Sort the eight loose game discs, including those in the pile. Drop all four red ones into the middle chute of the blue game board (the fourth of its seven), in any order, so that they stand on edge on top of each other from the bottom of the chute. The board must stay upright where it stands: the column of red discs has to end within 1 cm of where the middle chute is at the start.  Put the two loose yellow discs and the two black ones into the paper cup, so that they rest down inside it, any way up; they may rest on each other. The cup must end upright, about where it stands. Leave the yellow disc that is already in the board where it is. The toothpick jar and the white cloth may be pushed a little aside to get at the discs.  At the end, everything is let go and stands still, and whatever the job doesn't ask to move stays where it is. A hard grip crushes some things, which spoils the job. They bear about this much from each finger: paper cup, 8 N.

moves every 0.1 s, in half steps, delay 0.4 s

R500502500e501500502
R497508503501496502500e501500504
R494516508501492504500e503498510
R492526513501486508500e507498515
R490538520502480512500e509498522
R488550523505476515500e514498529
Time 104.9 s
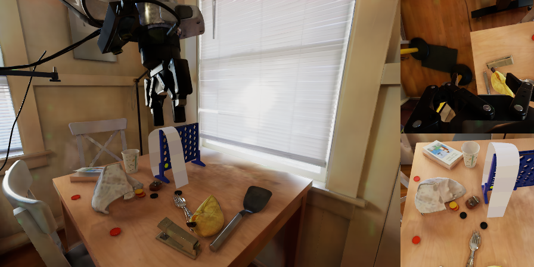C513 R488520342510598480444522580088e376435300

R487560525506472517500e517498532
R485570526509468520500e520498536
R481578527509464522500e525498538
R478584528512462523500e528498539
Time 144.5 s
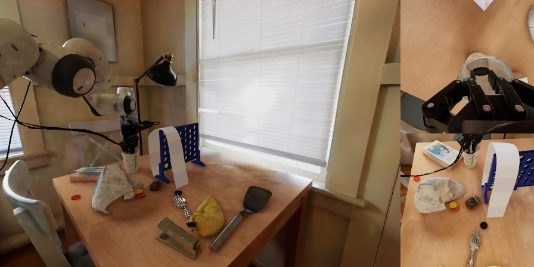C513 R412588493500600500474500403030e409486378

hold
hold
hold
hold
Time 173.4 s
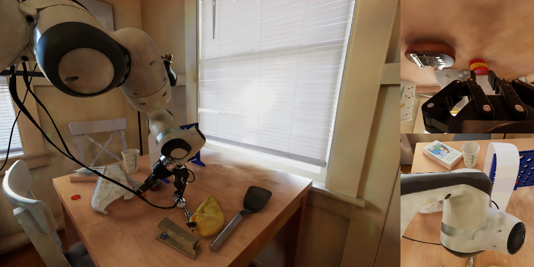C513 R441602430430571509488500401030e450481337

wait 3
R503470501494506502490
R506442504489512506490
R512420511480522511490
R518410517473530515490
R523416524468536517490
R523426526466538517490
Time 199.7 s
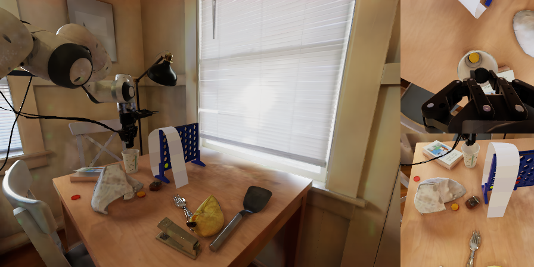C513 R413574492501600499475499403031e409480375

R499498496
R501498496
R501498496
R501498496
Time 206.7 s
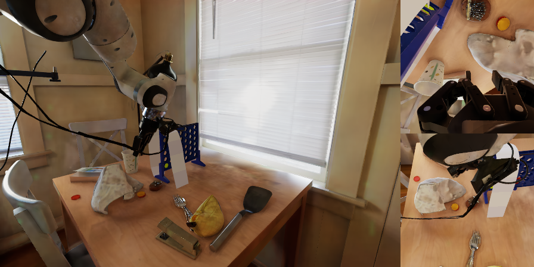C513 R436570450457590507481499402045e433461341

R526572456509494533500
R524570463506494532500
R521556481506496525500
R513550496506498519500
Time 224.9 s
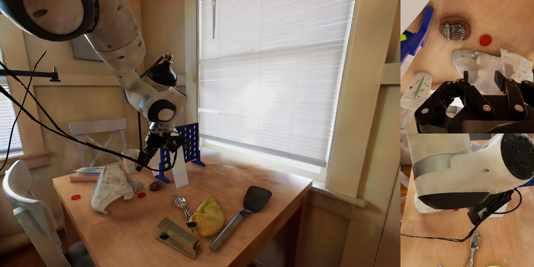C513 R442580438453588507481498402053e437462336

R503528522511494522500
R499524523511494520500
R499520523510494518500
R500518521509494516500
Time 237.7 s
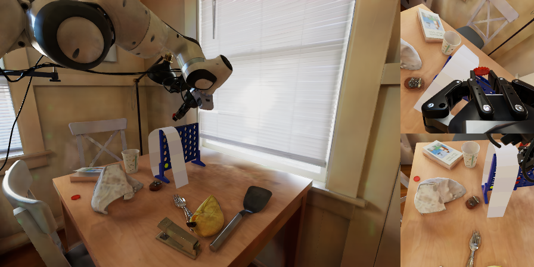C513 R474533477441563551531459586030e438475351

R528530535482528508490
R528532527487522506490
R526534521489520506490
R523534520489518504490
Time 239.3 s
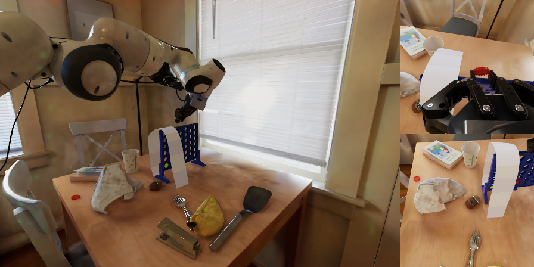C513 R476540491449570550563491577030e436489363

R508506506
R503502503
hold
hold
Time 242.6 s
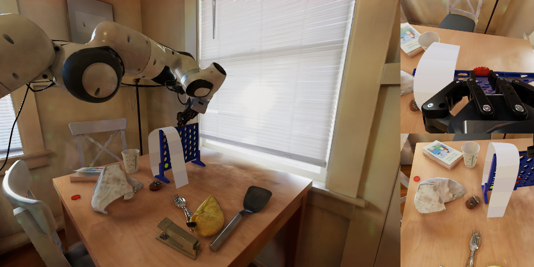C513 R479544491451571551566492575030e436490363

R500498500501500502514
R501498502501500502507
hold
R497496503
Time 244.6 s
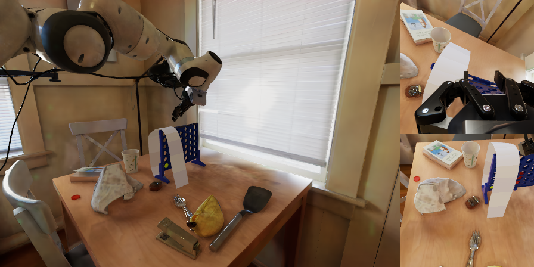C513 R473535485451572550543470585053e433474356

R408524399517464461500
R432522415512476471500
R433524417512476471500
R433528417515474468500
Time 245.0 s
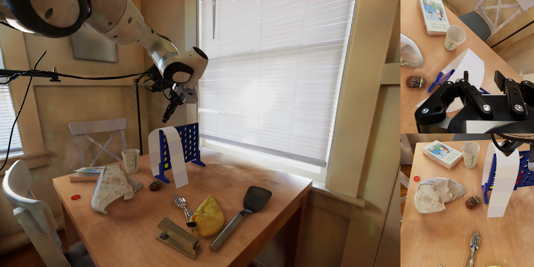C513 R461535477454575547518456588053e426461349

R445524429512480473500
R440528425514478472500
R435530422515474470500
R450526430512480473500
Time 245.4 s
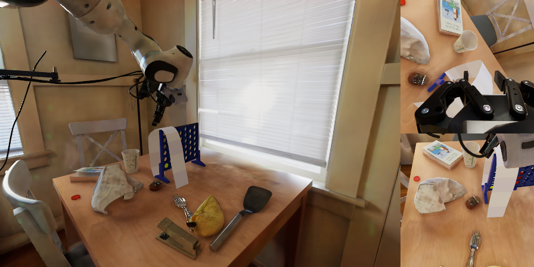C513 R450537470456578546497448585053e419452342

R445530428513478470500
R440532425517474467500
R453528433512480473500
R449534426513478470500
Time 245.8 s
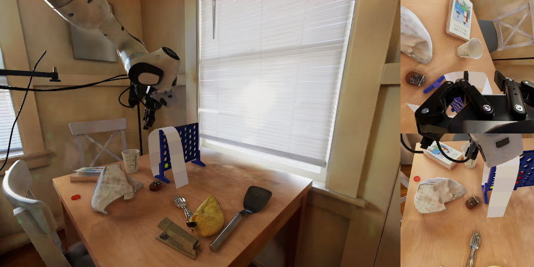C513 R440540465458578546479442579053e413446338

R446536425514474466500
R459530433512480471500
R454534429513478468500
R449536426516474465500
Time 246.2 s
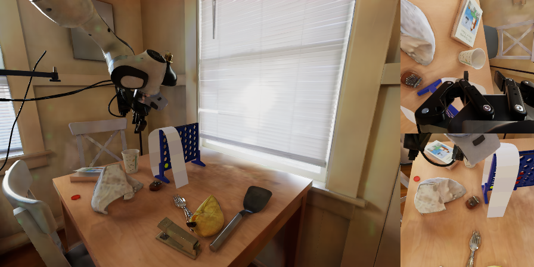C513 R431543461459578547465439571053e407443335

R463532432513480470500
R457536428512478467500
R453538427514476464500
R464532436511482469500
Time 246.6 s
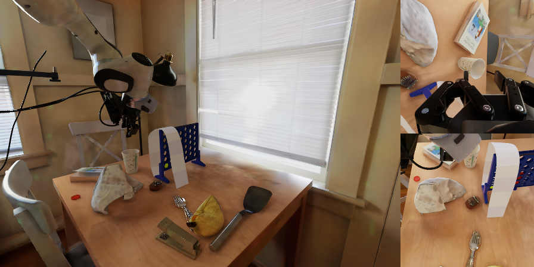C513 R421547456461578548448438559053e401440332

R457536432512478467500
R454538429515476463500
R468534433512480467500
R462540428512478465500
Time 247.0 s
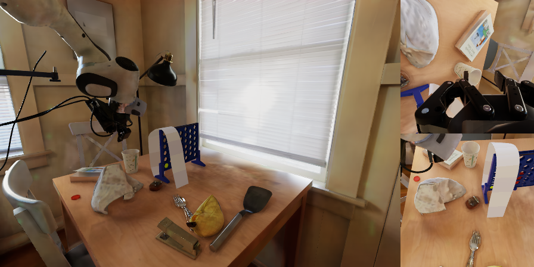C513 R412551452463578550434440545053e395438329

R459542425513476462500
R474536433510480467500
R471542430512478465500
R468546428515474462500
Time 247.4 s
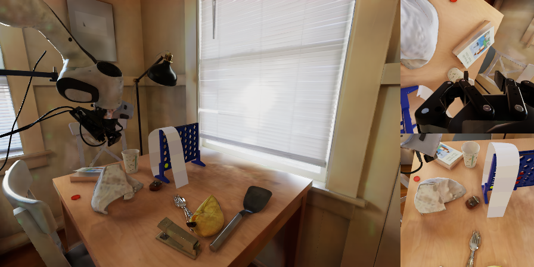C513 R403555448464578552423444531053e390437327

R465554425520468458500
R464562421520464458500
R473566423520462458500
R482570426520462458500
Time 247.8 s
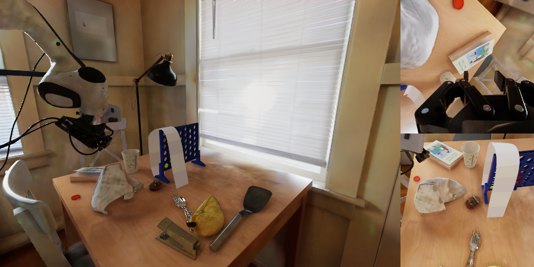C513 R394559443466577554414451516053e386437326

R492576431520460458500
R495584434519460460500
R500590437517460461500
R502590442514462466500
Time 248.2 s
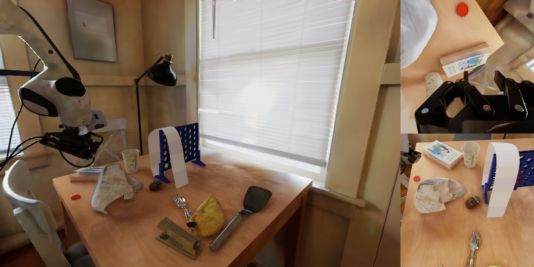C513 R384565439466575557408462496053e383436326

R506578448510470472500e554516537
R510568455508476479500e551516534
R515558462507482483500
R515550468506486485500
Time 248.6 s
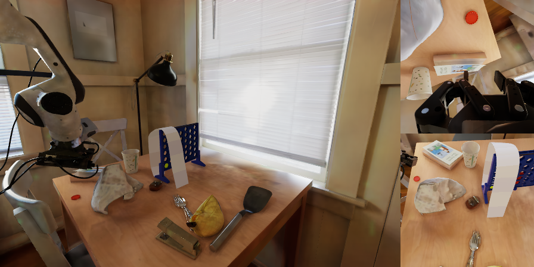C513 R379572434466572561406479473053e386437329

R513546470504488486500
R513542470502490487500
R515540470503490489500
R517540469503492489500e501508516
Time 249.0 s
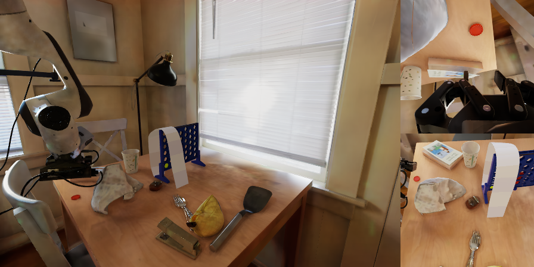C513 R377581431465570561410491458053e394440335

R515540468501492489500e487504517
R514536466499494490500
R510526467497496490500
R511518469497498490500
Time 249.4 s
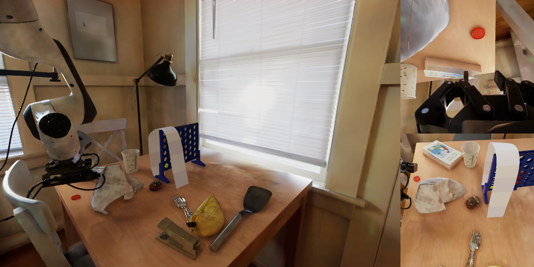C513 R377584431464569562412495453053e397442338

R515514470498498492500
R517514469498500492500
R519514469496500493500
R515512470496500493500
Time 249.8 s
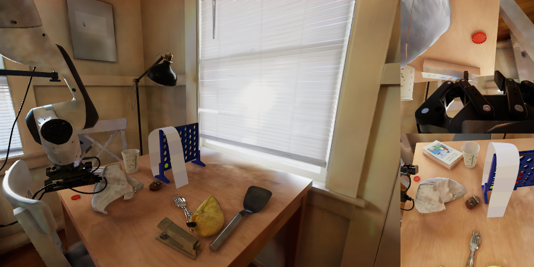C513 R376588430463569562413498450053e396443341

R510508474
R504502480
R503498489
R503494495
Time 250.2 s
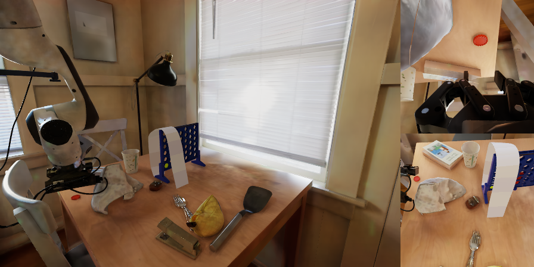C513 R378589429464569562413499450053e396443341

R502494499
R502494499
hold
hold
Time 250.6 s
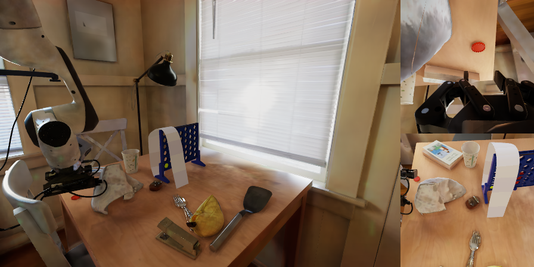C513 R378590427464571561413499450053e396443341

hold
hold
hold
hold
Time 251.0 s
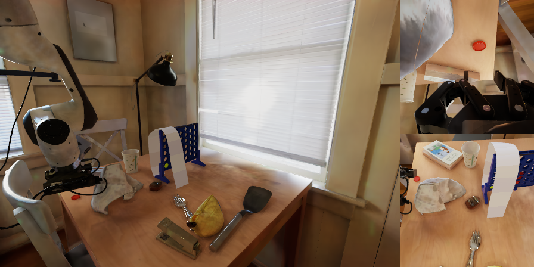C513 R379589426465571561414501450053e395442340

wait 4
R498514501
R498528501
R499538503
R496544506
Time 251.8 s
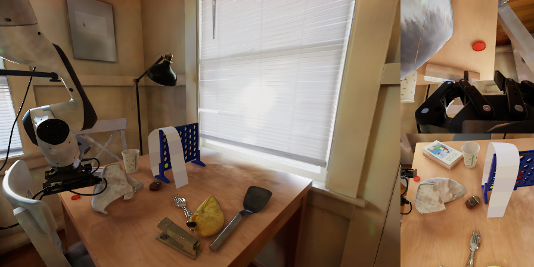C513 R379589426465571561413500450053e394442340

R494546508
R497548511
R500550513
R503548516503498503500
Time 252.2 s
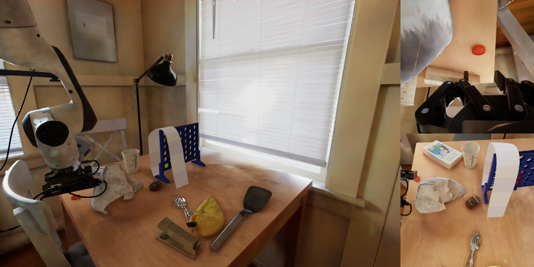C513 R379591425466572560413501451053e393443341

R505540515
R506536519e476526543
R506532519e473526540
R502530520
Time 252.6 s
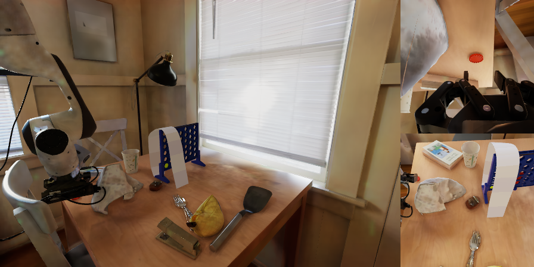C513 R378597425465572560413500450053e388445347

R500524519
R502524518
R504524520e473522532
R506522519e469522529
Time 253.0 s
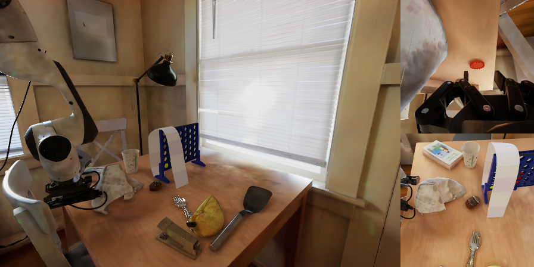C513 R378601425464572560413499450053e385447351

R504522518
R501520516
R504516518
R509514516e481516519
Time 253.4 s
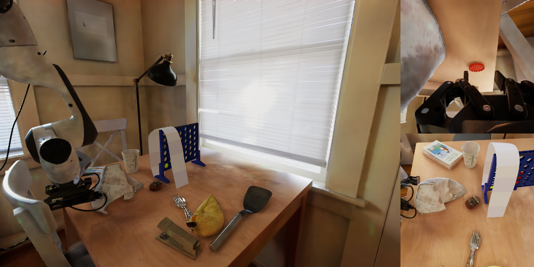C513 R377603426464572560414499450053e382449354

R511512515e484514516
R508510512
R506510511
R506508513
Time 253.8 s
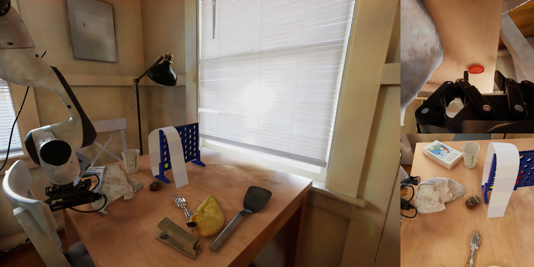C513 R376605426464572560414499450053e379450355

R508508510
R506508506
R501504504
R501502502
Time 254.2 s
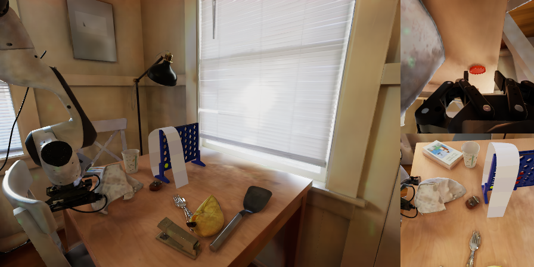C513 R376605427464571560414499450053e378451356

hold
hold
hold
hold
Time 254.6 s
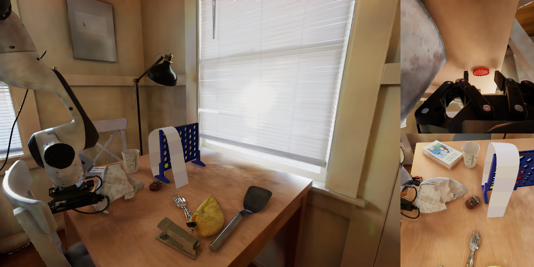C513 R377606428464571561414499450053e378452357

hold
hold
hold
hold
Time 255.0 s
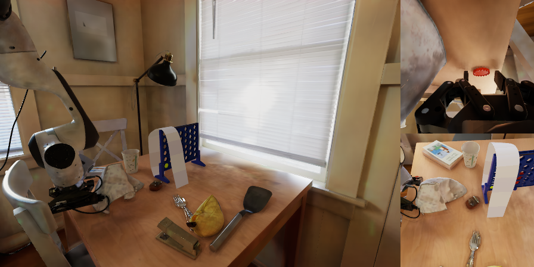C513 R377606428464571561414499450053e377452357

hold
R499498498502500499460
R499498498502500499460
R499498498502500499460
R499498498500500500462
R499498496500500500471
R499498496500500500471
R499498496500500500471
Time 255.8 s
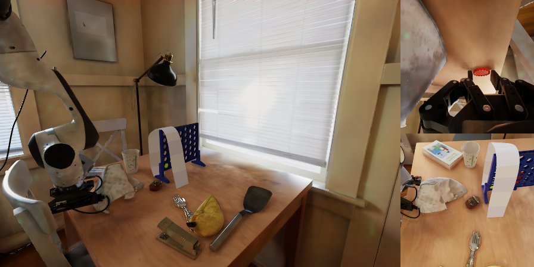C513 R377606429464571561414500450039e377452357

R499498496
R499498496
R499498496
hold
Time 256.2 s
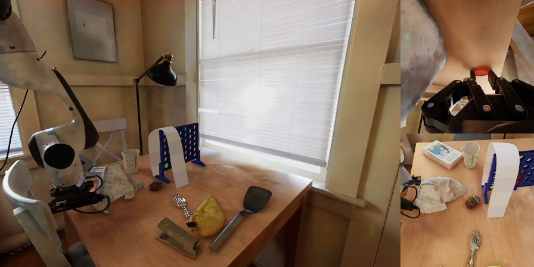C513 R377606429464571561414500450030e377452357

R499468504496504501490
R501440510493510504490
R507412521486524509490
R511392528479534513490
R513390534476540518490
R517394539475544519490
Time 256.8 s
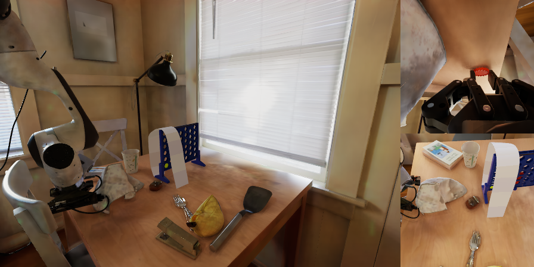C513 R378605428465571561413500450030e378451356

R522404543475546521490
R528416546475546519490
R537422549475546521490
R545426553475546521490
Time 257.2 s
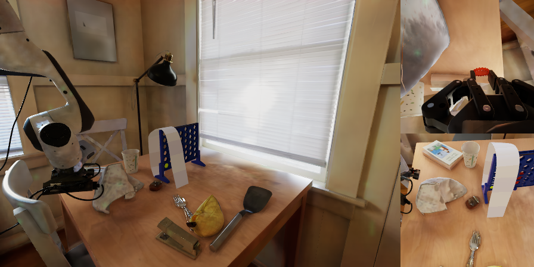C513 R379594431469573561408492463030e379445348

R557428557476546525490
R563430559476548525490
R572432561477546526490
R577432561478546528490
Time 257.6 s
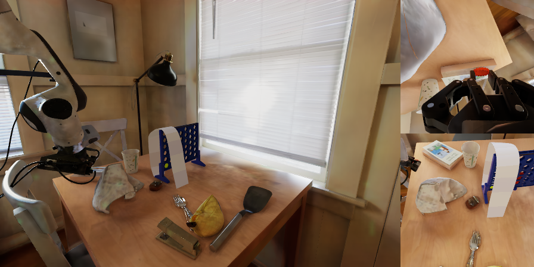C513 R381581436473577558404478485030e381441339

R581434562478544530490
R583436561478544535490
R587440560478542535490
R589442559478540535490
